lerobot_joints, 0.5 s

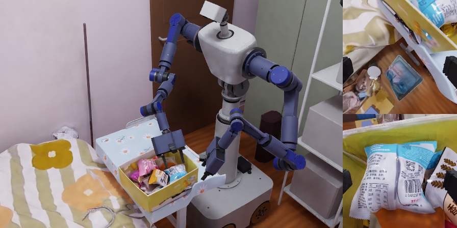R joints -27 119 61 -41 32 64 -49, 513 248 156, 9 64 -76, 99 -14 0, 81. L joints 34 57 -64 -110 -53 100 -1, 471 413 213, 32 -27 -91, -64 -76 0, 82. Camera 1245 1294 1315, -46 -68 -56, -83 56 0
{"right_j1.pos": -27.5, "right_j2.pos": 118.6, "right_j3.pos": 61.2, "right_j4.pos": -41.3, "right_j5.pos": 31.5, "right_j6.pos": 64.1, "right_j7.pos": -48.6, "right_grip.pos": 99, "left_j1.pos": 34.3, "left_j2.pos": 57.0, "left_j3.pos": -63.9, "left_j4.pos": -110.2, "left_j5.pos": -52.8, "left_j6.pos": 100.3, "left_j7.pos": -0.6, "left_grip.pos": 100}

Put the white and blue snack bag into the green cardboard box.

{"right_j1.pos": -35.8, "right_j2.pos": 101.5, "right_j3.pos": 59.1, "right_j4.pos": -74.5, "right_j5.pos": 39.0, "right_j6.pos": 82.8, "right_j7.pos": -43.3, "right_grip.pos": 100, "left_j1.pos": 34.0, "left_j2.pos": 57.3, "left_j3.pos": -63.6, "left_j4.pos": -110.1, "left_j5.pos": -52.7, "left_j6.pos": 100.5, "left_j7.pos": -0.8, "left_grip.pos": 100}
